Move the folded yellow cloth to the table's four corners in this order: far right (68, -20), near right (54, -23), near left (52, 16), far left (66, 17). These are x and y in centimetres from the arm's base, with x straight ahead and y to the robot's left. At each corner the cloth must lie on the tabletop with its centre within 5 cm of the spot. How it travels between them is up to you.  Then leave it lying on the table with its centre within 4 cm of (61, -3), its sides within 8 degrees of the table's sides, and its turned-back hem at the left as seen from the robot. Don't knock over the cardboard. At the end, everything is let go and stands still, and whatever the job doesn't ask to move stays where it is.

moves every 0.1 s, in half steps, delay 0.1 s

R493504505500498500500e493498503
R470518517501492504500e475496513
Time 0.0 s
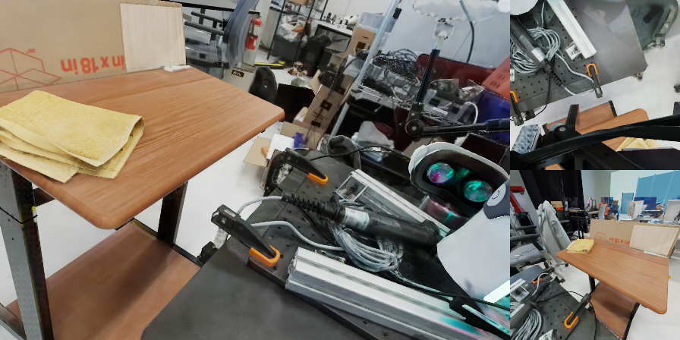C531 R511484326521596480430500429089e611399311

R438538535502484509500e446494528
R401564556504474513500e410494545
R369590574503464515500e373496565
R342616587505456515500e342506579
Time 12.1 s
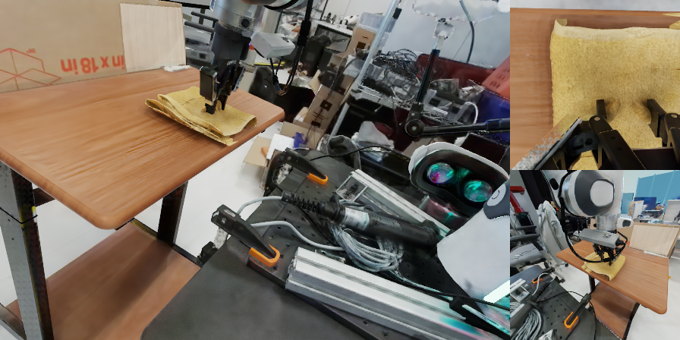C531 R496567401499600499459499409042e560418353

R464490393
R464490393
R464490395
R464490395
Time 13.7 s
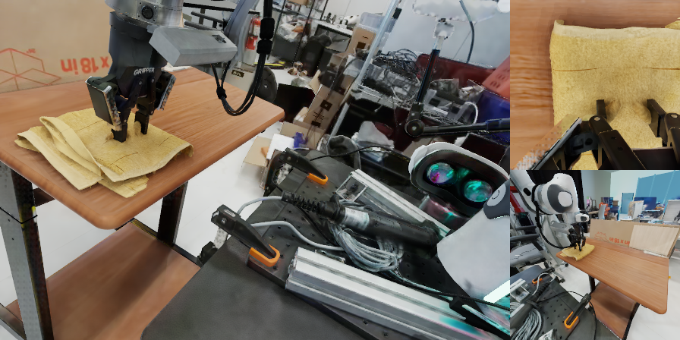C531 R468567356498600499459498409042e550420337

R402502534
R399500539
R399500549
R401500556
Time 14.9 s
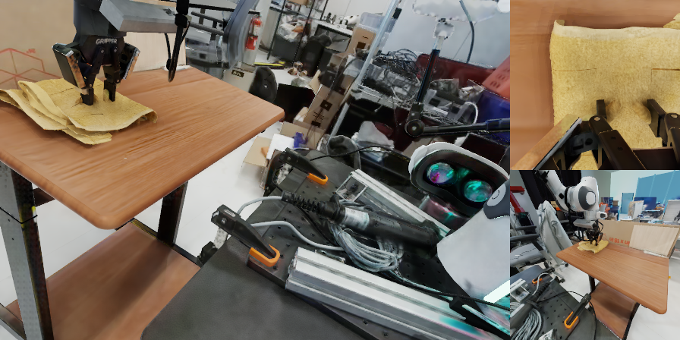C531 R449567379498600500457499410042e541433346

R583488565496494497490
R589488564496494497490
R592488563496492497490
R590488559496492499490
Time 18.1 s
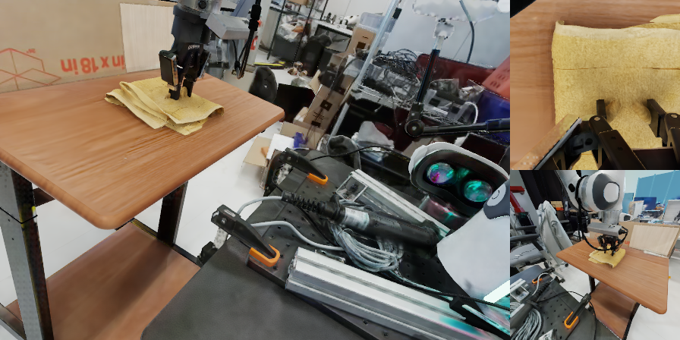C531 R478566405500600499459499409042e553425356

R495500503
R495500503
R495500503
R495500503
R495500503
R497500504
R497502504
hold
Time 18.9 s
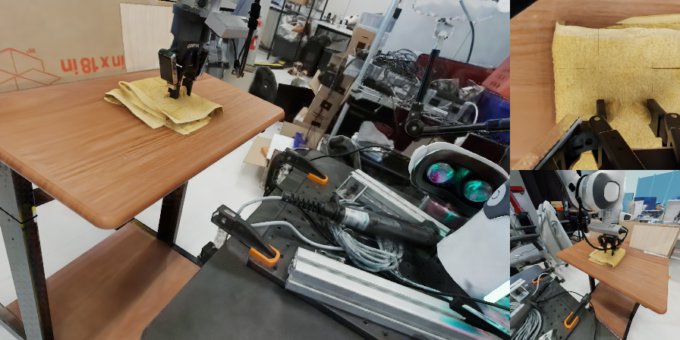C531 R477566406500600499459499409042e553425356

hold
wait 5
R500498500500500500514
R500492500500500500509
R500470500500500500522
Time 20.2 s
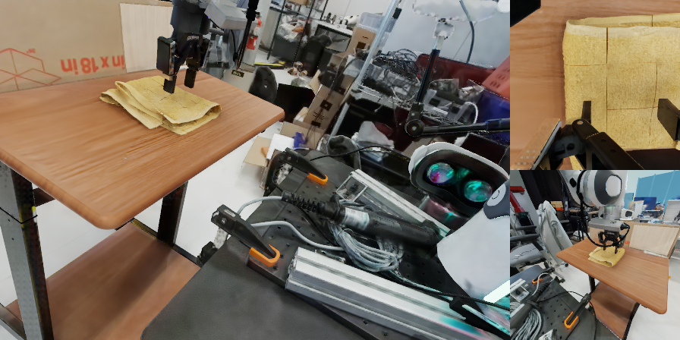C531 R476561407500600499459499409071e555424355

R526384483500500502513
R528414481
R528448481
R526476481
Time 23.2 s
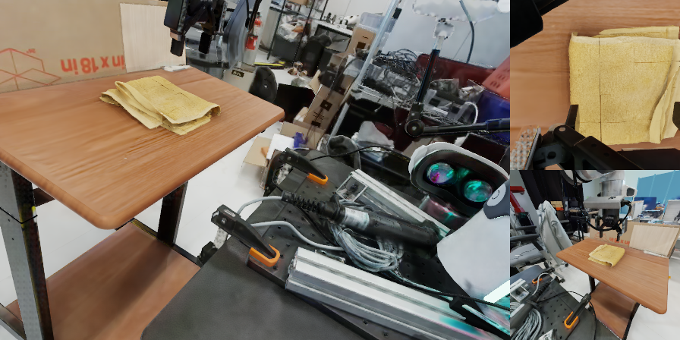C531 R479545405499600499459498409089e563415349

done
